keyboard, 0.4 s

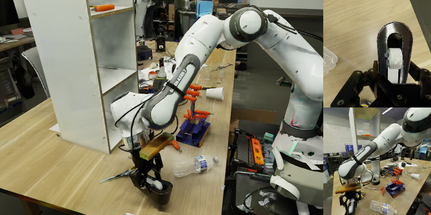R -31 650 568, 31 91 -26, -60 -2 -80, 58. Camera 726, 0 50 87, 100 0 0

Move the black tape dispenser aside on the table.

> x40
